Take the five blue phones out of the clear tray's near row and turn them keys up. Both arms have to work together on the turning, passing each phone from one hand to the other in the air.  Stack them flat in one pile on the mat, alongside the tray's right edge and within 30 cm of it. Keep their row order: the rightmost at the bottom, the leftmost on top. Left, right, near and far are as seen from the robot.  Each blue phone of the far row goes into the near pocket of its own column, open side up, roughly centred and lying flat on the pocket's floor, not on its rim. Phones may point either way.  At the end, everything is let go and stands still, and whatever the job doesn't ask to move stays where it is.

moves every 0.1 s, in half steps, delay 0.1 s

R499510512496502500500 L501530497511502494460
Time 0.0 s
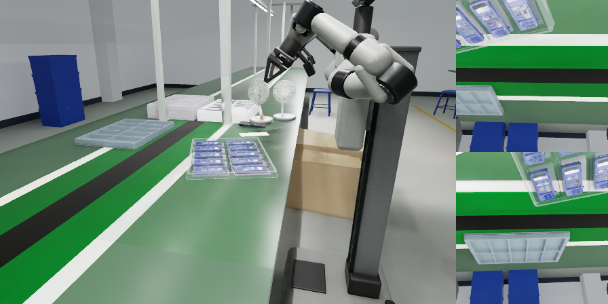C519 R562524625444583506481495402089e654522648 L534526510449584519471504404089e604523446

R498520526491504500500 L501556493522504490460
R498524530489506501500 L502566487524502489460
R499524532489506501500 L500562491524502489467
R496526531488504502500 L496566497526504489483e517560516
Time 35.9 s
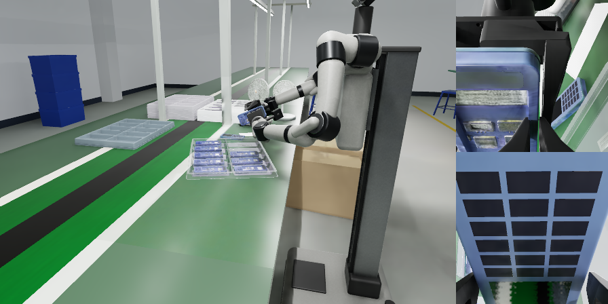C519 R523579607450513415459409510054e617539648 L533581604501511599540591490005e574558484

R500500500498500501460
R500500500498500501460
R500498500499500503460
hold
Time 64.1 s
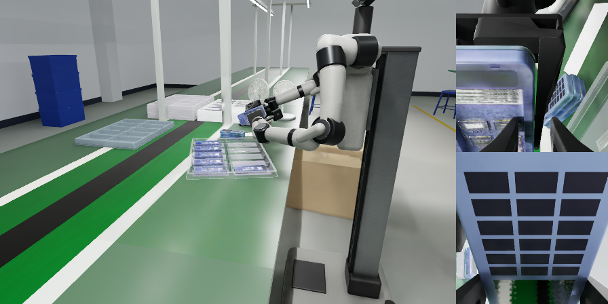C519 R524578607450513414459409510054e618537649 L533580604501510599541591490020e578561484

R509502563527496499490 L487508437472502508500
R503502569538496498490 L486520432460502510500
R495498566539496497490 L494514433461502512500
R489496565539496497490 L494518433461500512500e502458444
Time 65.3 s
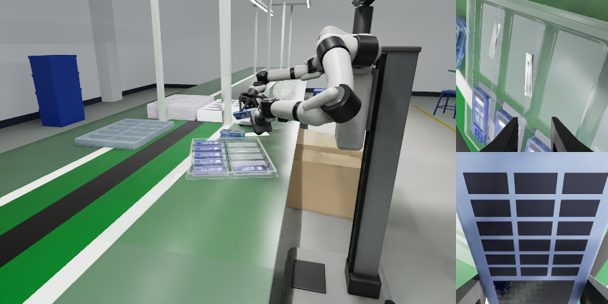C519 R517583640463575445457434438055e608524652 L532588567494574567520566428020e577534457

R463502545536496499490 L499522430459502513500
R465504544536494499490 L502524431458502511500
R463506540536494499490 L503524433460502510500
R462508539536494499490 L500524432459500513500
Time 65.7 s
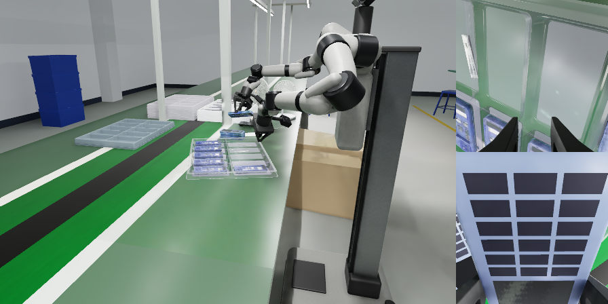C519 R511585650466588467459455421055e600524649 L532592554489589545513546412020e576526454

R463516536536494499490 L501526434459502513500
R463518533535494497490 L502526436460502510500e494466497
R466526525533494498490 L498530437461500512500e494474501
R468528521532494501490 L488530436460500515500
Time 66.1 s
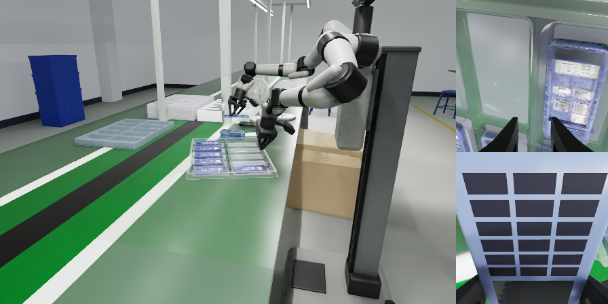C519 R505590659470595492462481410055e594524645 L534598543482596521508522403020e576522453

R480520506516496500490 L489518458475500509500
R490524498513498500490 L497526477481500503500
R491528505521498500490 L493534483479500507500
R496532505522496499490e500506496 L497538486480500504500e489522517
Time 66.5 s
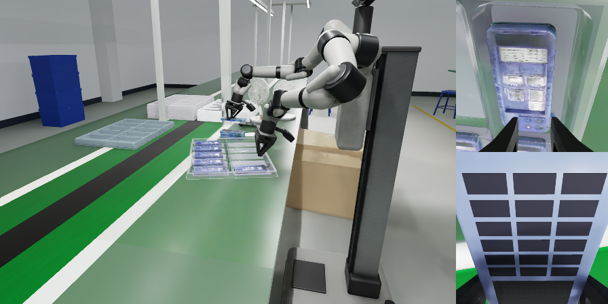C519 R502595661470595507464495407055e591526643 L530602536474597504508506400020e575523454

R499522498509498500490e499502498 L503524494489500501500e487502514
R499512503 L489512492495500503500
R496508509 L478508496498498505500
R496512505 L488518495
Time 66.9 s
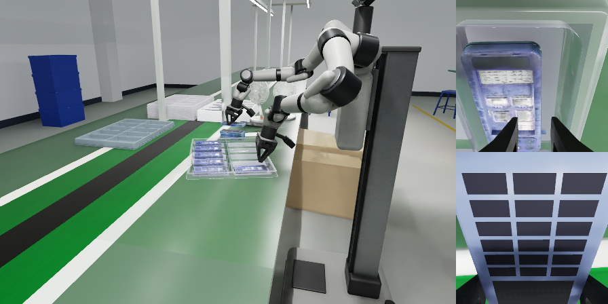C519 R502599660471595511466500406055e591527643 L531607535475597499507501400020e574525456

R497514499 L493514499
R498514496 L496512500
R499514498 L495512498e490494507
R500514500 L495514498e489492508
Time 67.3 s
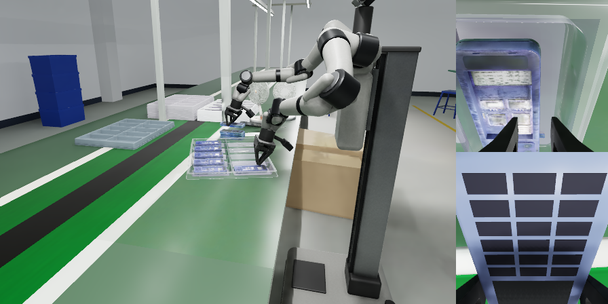C519 R501601660470595511465500406055e591527642 L530610535476597499507501400020e574527457

R500516500 L492510498
R499510498 L490502503
R500506496 L494500501
R500504496 L495500498
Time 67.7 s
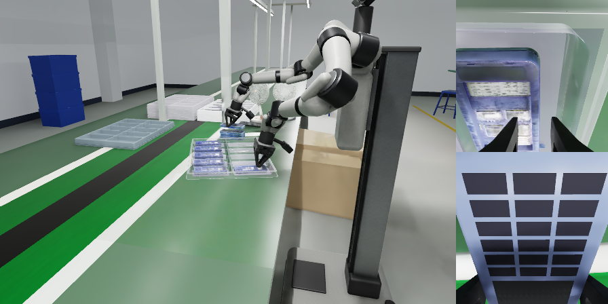C519 R501603661470595511465500406055e590528641 L530612535476597499507501400020e573526458

R501504497 L496500497
L496500497
L496500497
hold
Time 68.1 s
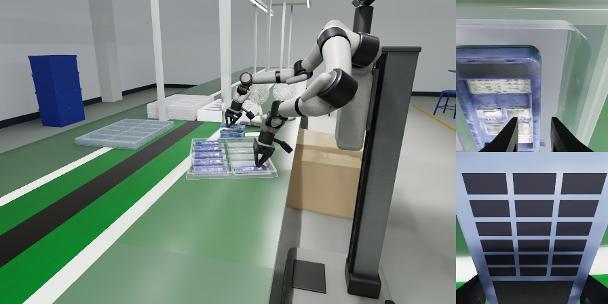C519 R502603661470595511465500406055e590528641 L529612535475597499507501400020e573526458

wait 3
R497506499 L497508499
R498512501 L492514498
R498514501 L492516498499498498500
R500508500 L496508502
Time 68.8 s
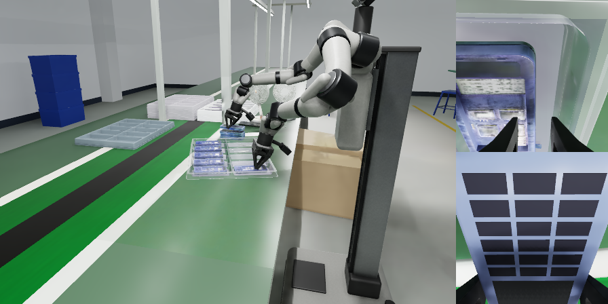C519 R501605660470595510465499406055e590529641 L528614534475597498509501400020e573527458

R500508500 L499508503
R498508501499498498490 L499510503
R500512500 L496512502
R497506499 L496512502
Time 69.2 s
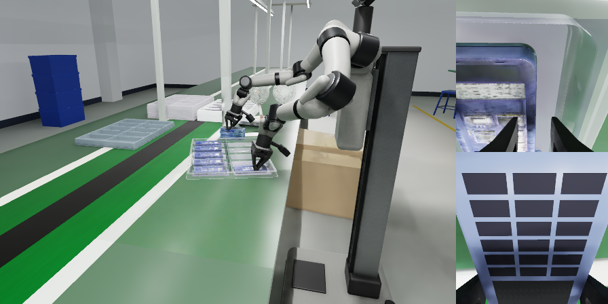C519 R502608661471595509465498406055e589529640 L527615534475597498509500400020e572528459

R496502497 L499510503
L501506502
Le495496503
Le495494503
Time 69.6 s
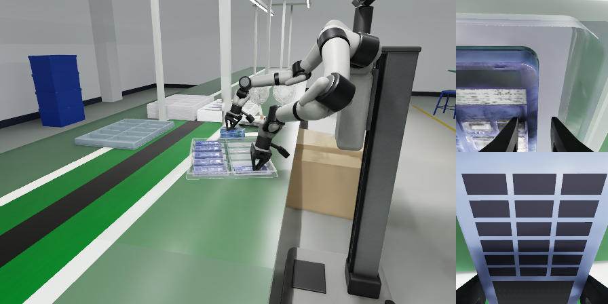C519 R502608660471595509465498406055e588529639 L527616534475597498509501400020e572529459

hold
hold
hold
R497500499501500502526 L501500502500500500480
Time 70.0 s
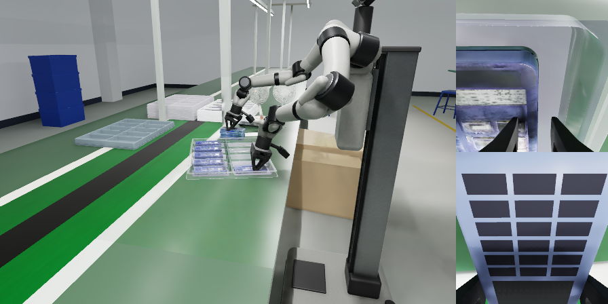C519 R502608660471595509466498406055e588529639 L527616534475597498508501400020e572528460

R498502501501500502526 L500500500500500500480
R501502502502500499523 L501500497498500501493
R504502500501500497505
hold
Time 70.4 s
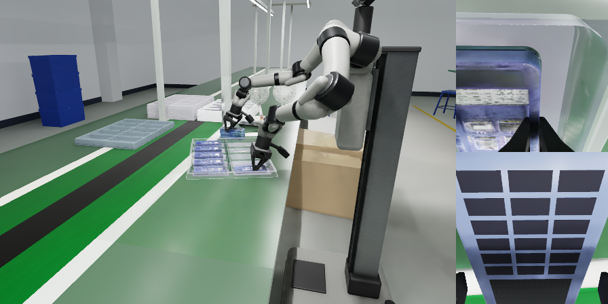C519 R501608660470595509466498406078e588529639 L527616535475597499508501400005e572528459

R502498504
R503500505
R502476504493502499500 L501474497504500498496
R503456501485502501500 L502448495510500497496
R500438500473506505500 L498432508522498495496
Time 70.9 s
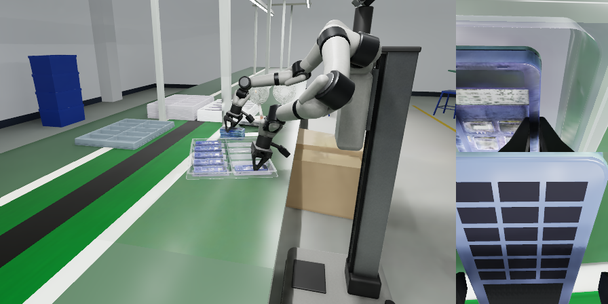C519 R502606658472596504465494406078e588528640 L529613534477597501508503400005e572525458

R504434503466508505500 L494432519532498492496
R512444489463506504500 L493442538536498492496
R523456479463506504500 L497454554536500492496
R531466472463508504500 L503464569537500489496
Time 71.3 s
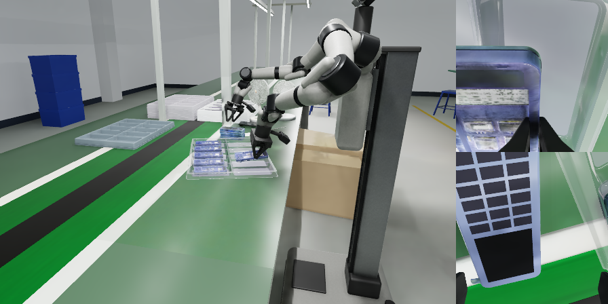C519 R504594655468593481462469413078e590524643 L528602541483596523512526404005e572518455

R534474470462508502500 L503468573537500489496
R539482472464506501500 L501472574538498491496
R539484468464506501500 L503474573538498491496
R538486466465506503500 L506480574539500488496
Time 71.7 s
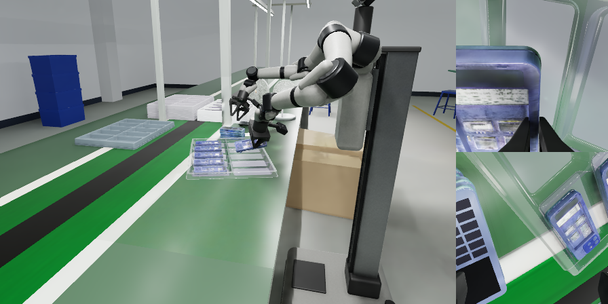C519 R510588647465583458459445427078e598525647 L528597555488587547516548414005e571522457

R537488467465508503500e541492521 L507480576539500488496
R537492464464508501500e539492518 L505478577539498488496
R533488464465508503500 L508476578539498488496
R528486463463508504500 L505478577539498488496
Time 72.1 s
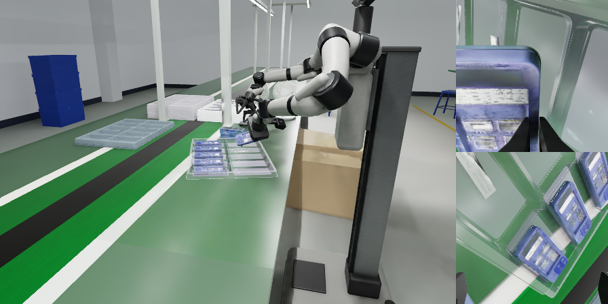C519 R517586639461569439457428445078e605525650 L529594569494573568521567429005e571531461

R530490459462506502500 L507478576539500488496
R531494456462506502500 L508476578539498488496
R527492454463508504500 L508474578541498487496
R523492454463508504500 L507472576542498489496e516572546
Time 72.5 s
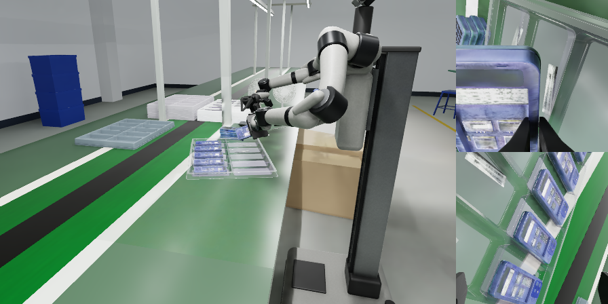C519 R522583629457550425457415468078e611528651 L530591583498554584528581448005e571542468

R523492454462508502500 L506472574542498489496e518572551
R516492450462508502500 L510468574541498487496
R511490453465506503500 L509470568537498489496
R505492470477504503500e513530491 L501472545525498496496
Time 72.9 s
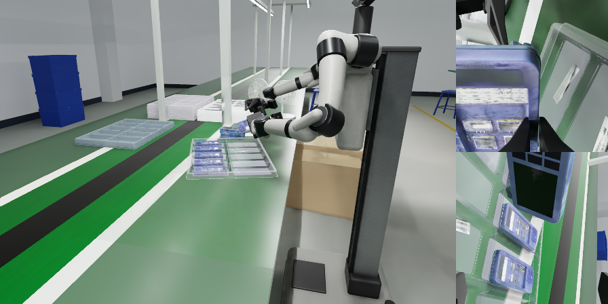C519 R526582619453529417458410492078e615532651 L532586597501530595536589472005e573553477

R497490472479504502500e510534488 L501474531522500495496
R492488464474504503500 L501474527527500495496
R495490462474504503500 L502476524526498493496e519532531
R497492477485502501500 L501482515516498496496e517522518
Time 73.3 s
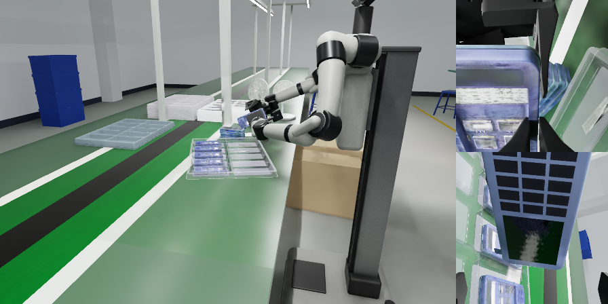C519 R525581614450516415458409507078e617537649 L533583603501516599540590485005e575558483

R496492484494502501500 L499488507509498500496
R493490483 L500490504
R493490483 L500490504
R497498490e505510497 L500490504
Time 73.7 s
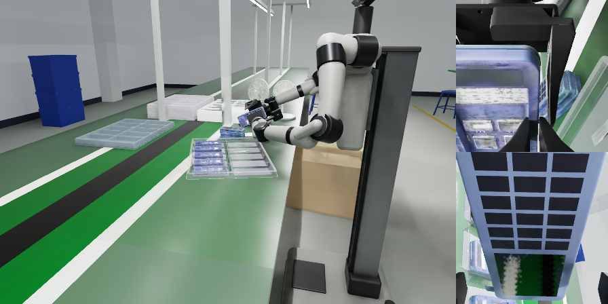C519 R524579609450512414459409511078e617538648 L533582604500513599541591488005e576560484

R498498492e507510496 L499492503504500500496
R495498491 L499492503
R494496489 L500490504
R494496492 L499490503
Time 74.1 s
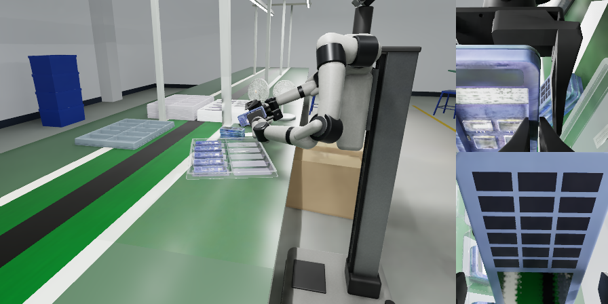C519 R524579608450513415459409510078e618539648 L533582604501512599541591489005e576560485

R495496496 L499494503
L498494501
L500494500
L500494500
L500496500
hold
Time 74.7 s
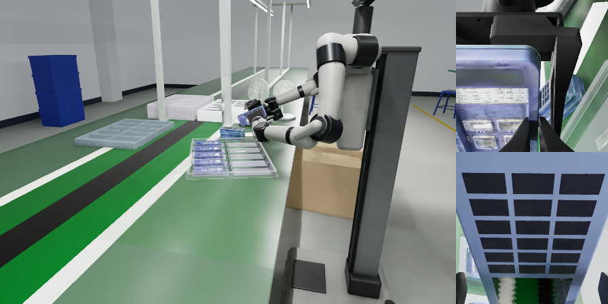C519 R524579607449513415459409510078e618539648 L533581604501512599541591489005e576560485

hold
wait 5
R500500500500500500460
R500500500500500500460
R500500500500500500460
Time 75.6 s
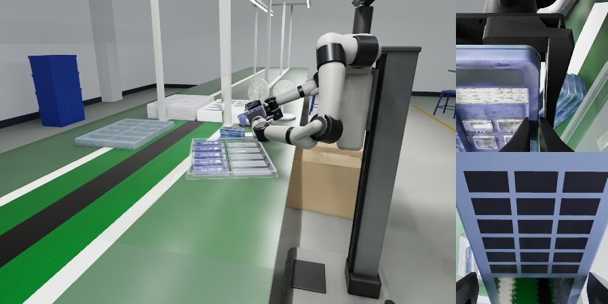C519 R524579607449513415459409511055e618539648 L533581604501511599541591490005e576560485

R500500500500500500460
R500500500500500500460
R500500500500500500460
hold
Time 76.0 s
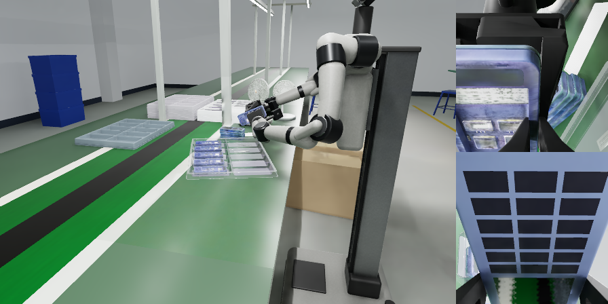C519 R524579607449513415459409511054e618539648 L533581604501511599541591490005e576560485

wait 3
L500500500502500499516
L500500500502500499516
L500500500502500499513
hold
hold
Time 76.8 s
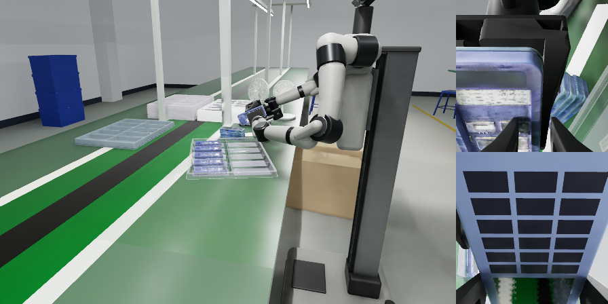C519 R523579607449513415459409511054e618539648 L533581604501510599541591490019e576560485

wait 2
R507500521507498501490 L494502480494500501500
R512500544513496500490 L489504458486500503500
R511500558526496497490 L479510448472502508500
R502498567538496498490 L471518450461502512500
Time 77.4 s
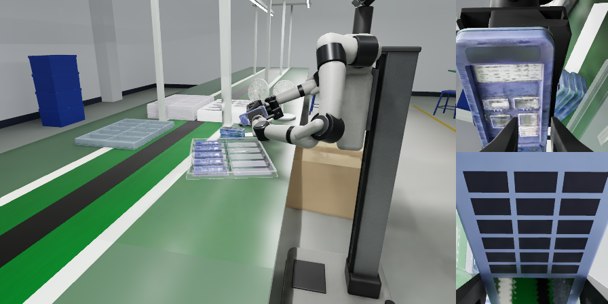C519 R526580612452520415457410502054e618536650 L532581599501517598539591483020e575557481

R492494566540494499490 L460512460459502513500
R487492564540494499490 L454512466459502513500
R481492562540496499490 L451516467459502513500e475472491
R479494563540496499490e485478506 L453514471461502512500e476476497
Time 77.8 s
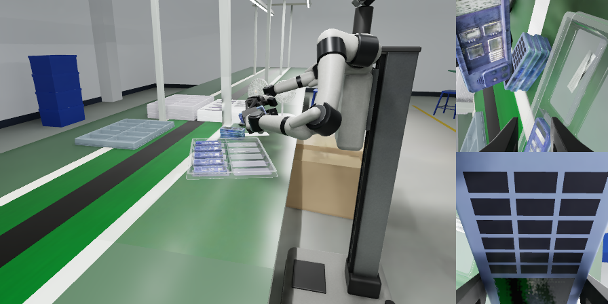C519 R524580623457545422456414475054e616529652 L524584592500544590530586458020e570550476

R473492560538494500490e479486502 L455516474461502512500
R473494555538494500490 L453518475459502513500
R468494547537494501490 L450520475459502513500
R466494547536494499490 L454520477458502511500
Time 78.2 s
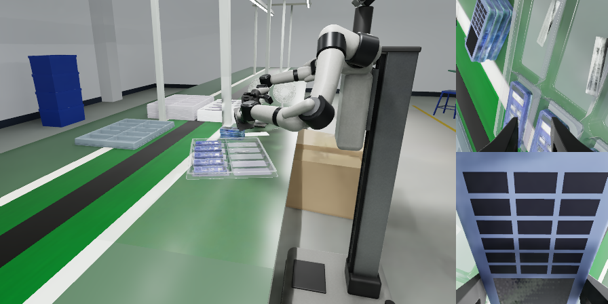C519 R520581634461566436456426449054e612525653 L514587587496565576523574437020e564545477

R465494548536494499490 L455518479459502513500
R461492546537494501490 L453516480461502512500e471486527
R460494544537494501490 L453520480461502512500e474488532
R462496543538494498490 L451520481461502512500
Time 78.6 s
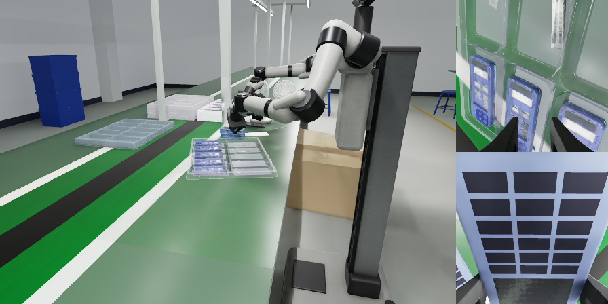C519 R514582645465582456458444429054e605523651 L505591583491583556517556419020e558541482

R461498541536494499490 L450514479459504513500
R461500541536494499490 L457516482459504513500
R461508537536494499490 L457520484459504513500
R463514533536492499490 L457522484461504512500
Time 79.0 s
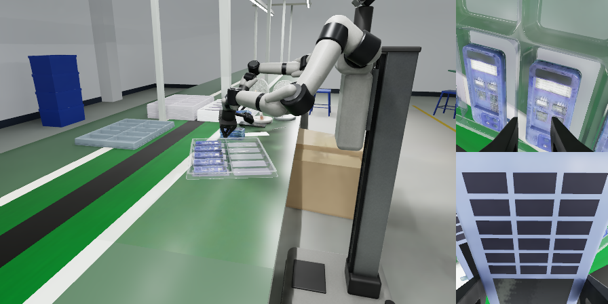C519 R508585654468593480460468414054e597523648 L495595580484593532512534407020e553537490

R467520527534492500490 L457522484461504512500
R468526521533494498490 L460524485459504513500e483494557
R478532514530496500490e484500488 L472530490465502512500e490502553
R484532500523494501490e494504494 L486530499474502507500
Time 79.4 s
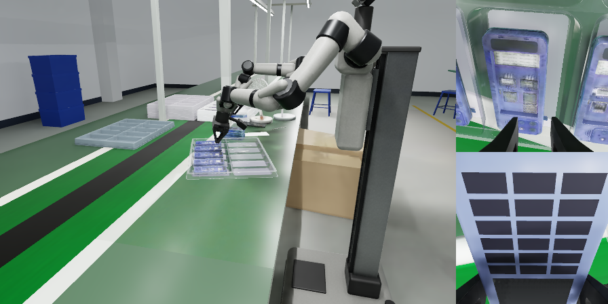C519 R502591660471596502463491407054e592524644 L487601577477597509508511401020e549535500

R494526506520496499490 L489528492478500505500
R496508509512500501490 L494514494487502505500
R496508500 L495510496493502504500
R495514496 L492512493
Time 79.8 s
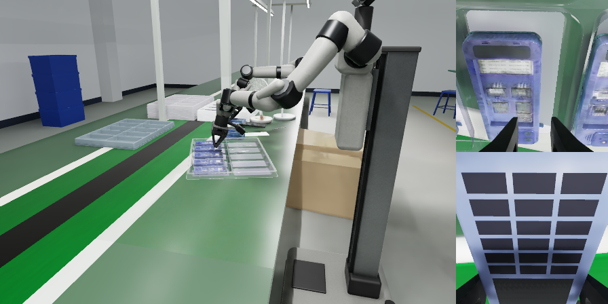C519 R502595661471595511465500406054e592525644 L486606577475597500508502400020e548536505

R499520498 L495514496
R497516495 L496512497
R499514498 L496512497
R498514496 L495512496
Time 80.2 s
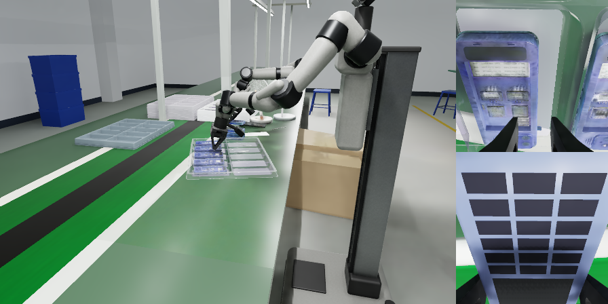C519 R502597661471595511465501406054e591526643 L485608577474597499508501400020e548536507

R500514496 L496512497
R500514496 L496510497
R499508498 L498506496
R499504498 L498502496
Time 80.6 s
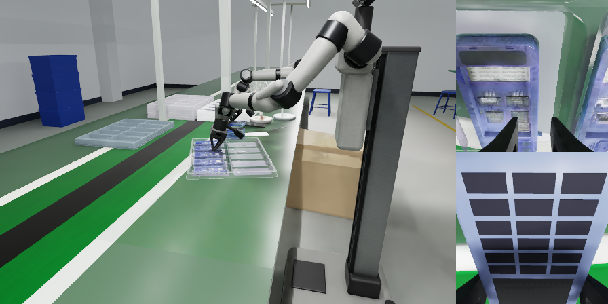C519 R502599661471595511465500406054e591527642 L485609577474597499507501400020e548536508

L498502496
L498502496
L497502495
L498500496
hold
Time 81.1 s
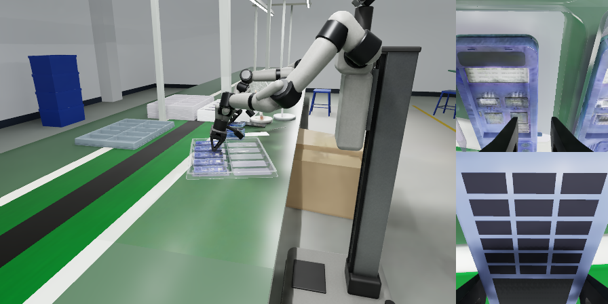C519 R502600660471595511465500406054e591527642 L484610577474597499507501400020e548536508

hold
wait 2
R498504501 L497512499
R498508501 L495520498
R498510501501498502490 L496520502
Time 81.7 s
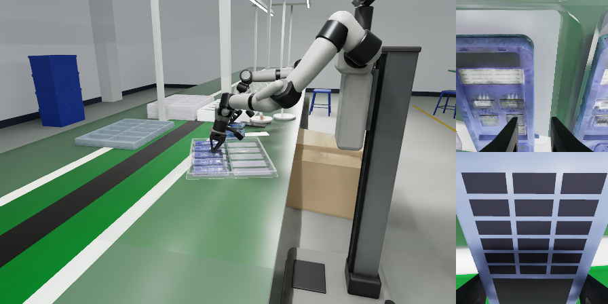C519 R502601661471595511465500406054e591527642 L484612575474596497507499400020e548536509

R499508498 L498512508
R502508499 L498510505
R502508499 L498510505
R500508500 L497512504
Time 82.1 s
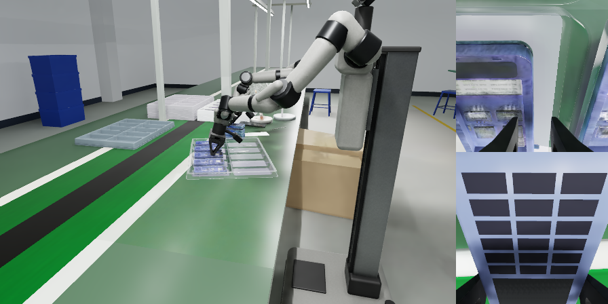C519 R501602661470595511466500406054e591528642 L483614576473596498507500400020e548537511

R501510497 L500512504
R501510497 L500512504
R501506497 L500508504
L500502504
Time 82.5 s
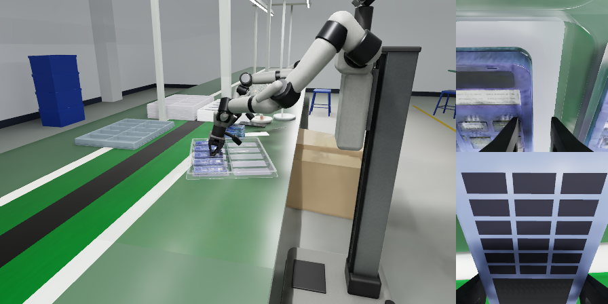C519 R501603661470595511466500406054e590528641 L482616576474596498507500400020e548537512

L500500504
L500500504
L502500504
L502500504
L502502504
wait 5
R501500502501500502515 L501500502502500499480
R501500502501500502515 L501502502502500499480
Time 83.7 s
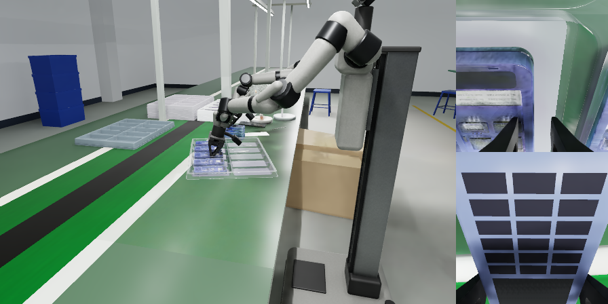C519 R501604660469595511466499406055e590528641 L482616577474597499507501400007e548537512

R501500502500500500514 L501500497499498498493
R500498504 L500500496
L498500496
L497500495
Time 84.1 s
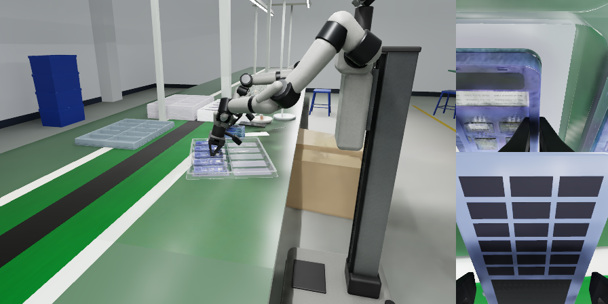C519 R501604660469595510466499406068e591529641 L482616577474597500507501400005e549537512

L500500496
R499470498501496502500 L500470491
R498442496502492504500 L499442489
R492446472503484505500 L523440492
